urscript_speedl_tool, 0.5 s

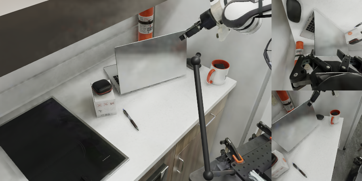R 213 587 1062, -68 69 24, -46 -15 -88, 83. Camera 812, 0 65 76, 100 0 0

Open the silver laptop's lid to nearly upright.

speedl(in_tool([0.000, 0.000, 0.001, 0.00, 0.00, 0.00]), a=5)
rq_move(0)
